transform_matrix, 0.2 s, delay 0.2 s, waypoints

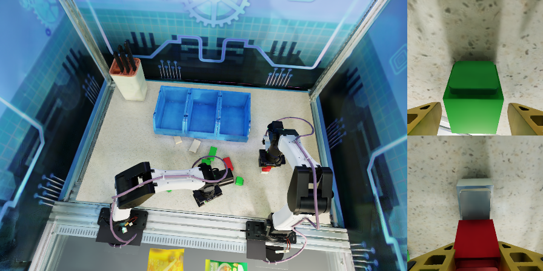R 270 -291 56, -8 0 -100, 5 -100 0, 31. L 107 -43 25, -14 -8 -99, 54 -84 -1, 54. Camera -84 -30 980, 46 3 -89, 9 -100 1
right matrix: 0.995 0.048 -0.084 0.270 0.048 -0.999 -0.004 -0.291 -0.084 0.000 -0.996 0.056; gripper: 0.031
left matrix: 0.827 0.543 -0.144 0.107 0.536 -0.840 -0.084 -0.043 -0.167 -0.008 -0.986 0.025; gripper: 0.054

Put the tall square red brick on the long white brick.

right matrix: 0.996 0.048 -0.081 0.270 0.048 -0.999 -0.005 -0.291 -0.081 0.001 -0.997 0.056; gripper: 0.027
left matrix: 0.827 0.545 -0.137 0.104 0.536 -0.838 -0.099 -0.044 -0.169 0.009 -0.986 0.020
